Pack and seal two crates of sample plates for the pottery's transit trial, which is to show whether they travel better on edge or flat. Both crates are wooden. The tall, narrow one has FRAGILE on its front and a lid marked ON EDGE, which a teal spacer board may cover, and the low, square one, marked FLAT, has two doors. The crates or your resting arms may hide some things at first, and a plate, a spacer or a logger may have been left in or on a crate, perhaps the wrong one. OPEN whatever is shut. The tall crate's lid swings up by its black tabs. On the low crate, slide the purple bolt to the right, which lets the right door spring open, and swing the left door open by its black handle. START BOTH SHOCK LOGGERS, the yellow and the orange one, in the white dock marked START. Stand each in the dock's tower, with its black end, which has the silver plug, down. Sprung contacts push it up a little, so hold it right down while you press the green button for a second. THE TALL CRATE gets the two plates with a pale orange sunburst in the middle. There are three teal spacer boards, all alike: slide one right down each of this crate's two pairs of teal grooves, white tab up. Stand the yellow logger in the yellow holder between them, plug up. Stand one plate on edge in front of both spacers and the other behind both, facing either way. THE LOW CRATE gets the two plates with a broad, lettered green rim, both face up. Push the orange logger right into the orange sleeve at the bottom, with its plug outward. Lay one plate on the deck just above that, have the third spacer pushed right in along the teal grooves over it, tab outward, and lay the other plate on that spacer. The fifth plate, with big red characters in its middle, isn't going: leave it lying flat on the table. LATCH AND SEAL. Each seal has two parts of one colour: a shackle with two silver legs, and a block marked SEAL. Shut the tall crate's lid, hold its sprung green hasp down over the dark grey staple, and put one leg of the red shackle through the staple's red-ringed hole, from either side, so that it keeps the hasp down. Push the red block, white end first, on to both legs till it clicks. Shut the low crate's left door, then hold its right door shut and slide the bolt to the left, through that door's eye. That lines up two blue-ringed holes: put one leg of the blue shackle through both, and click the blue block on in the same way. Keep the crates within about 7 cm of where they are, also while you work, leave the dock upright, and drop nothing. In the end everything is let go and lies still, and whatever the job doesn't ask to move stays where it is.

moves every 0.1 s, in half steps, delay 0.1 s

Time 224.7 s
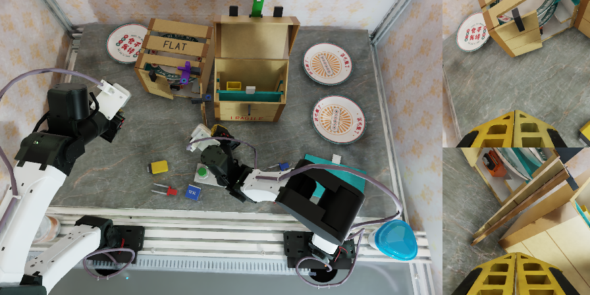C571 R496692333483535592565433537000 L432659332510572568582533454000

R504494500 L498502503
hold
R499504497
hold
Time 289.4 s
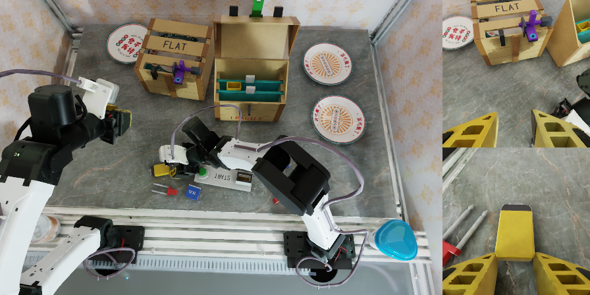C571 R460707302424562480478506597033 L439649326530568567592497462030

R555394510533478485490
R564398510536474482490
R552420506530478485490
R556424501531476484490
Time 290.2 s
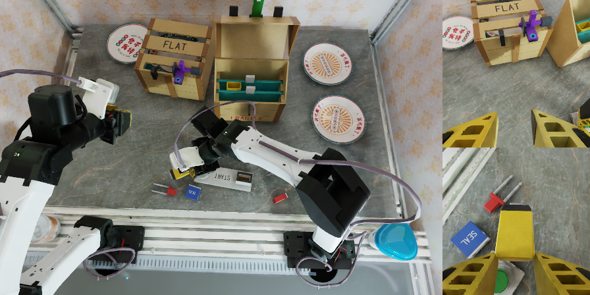C571 R478690300444581483456489589033 L439649326530568567592497462030

R567420486540464473490
R565432485537466473490 L525518494498508496500
R563438489534470474490 L549536485495516490500
R552442491530474481490 L557544483493518489500
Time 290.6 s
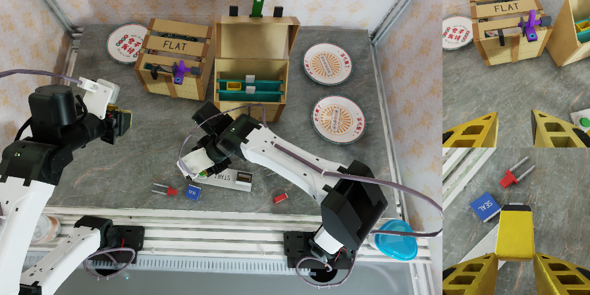C571 R486685300456589490444482581033 L441650326531568566592497460030

R543442495529476483490 L561548476491520488495
R539442498528478484490 L561544476494522487495
R539440498531478484490 L569550471493524489500
R529444499525482489490 L550536479495518490500
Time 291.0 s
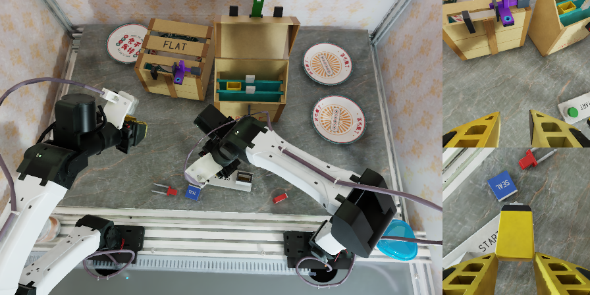C571 R493683298468595495434481573033 L449659321540571558587492451026

R532450498523482488490 L550534479495518490487
R538460495521482485490 L552540480492518490487
R545464492522482483490 L564558471489522491493
R539466489518484485490 L555552475488520493500
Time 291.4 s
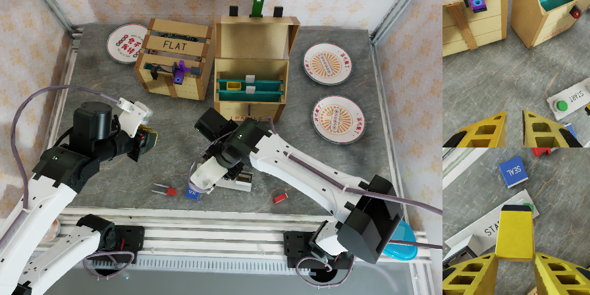C571 R497681298475597502427480566033 L456666317547572551581488443014

R541466490519482484490 L554554476488520493492
R544470489521482480490 L557552476489520491492
R547472488522480478490 L566560467487524490500
R541474490518484483490 L551546473489520491500
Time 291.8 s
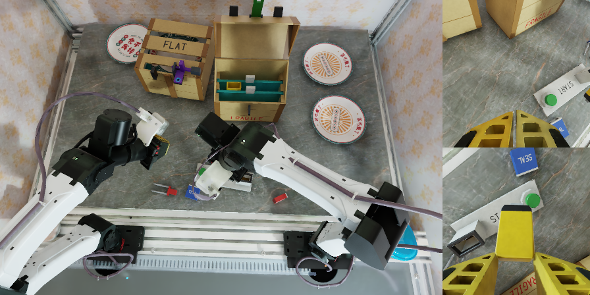C571 R501679297482598509421480559033 L464674313553574541574483435002

R542472492519484484490 L553544474489520491496
R544472494521484480490 L556546473489520491500
R545472492523482477490 L567560463486526492500
R537472492520484482490 L549550469488520493500
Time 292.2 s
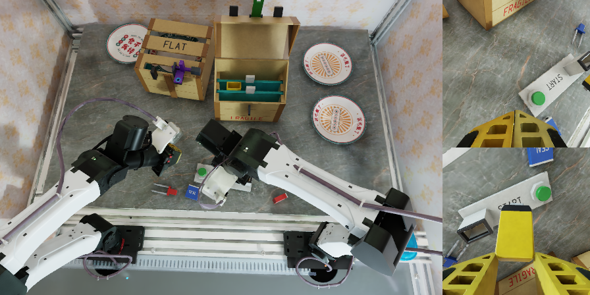C571 R504678296488598515416482552033 L472682308558575531567478429000

R540474496520484482490 L547548468488518493500
R543476495521484480490 L550548467488520493500
R545474495522482478490 L556564457483524494500
R538474495520486482490 L542554465484518495500
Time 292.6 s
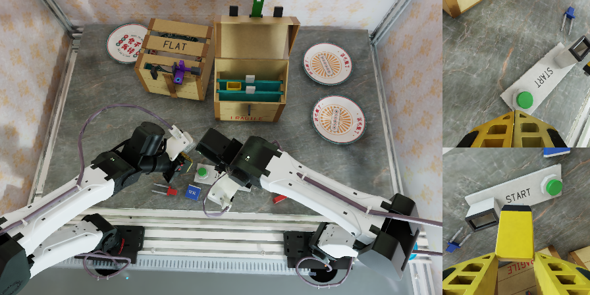C571 R508677295494597523412485544033 L479690304561576521559474424000

R542474497522484478490 L535548465486516496500
R542476497525482478490 L531540467488514497500
R544476496526482476490 L528544465485514498500
R543474498532480475490 L518536471487510499500
